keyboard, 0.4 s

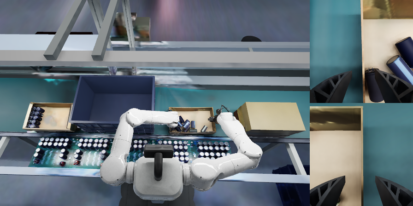R 471 1250 642, 0 88 48, 100 0 0, 46. L 102 1251 635, 1 92 40, 100 0 -1, 46. Camera 1369, -1 84 55, 100 2 0

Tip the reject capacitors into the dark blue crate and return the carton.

R> d1 f9 w3 x1 L> f10 w1 x1
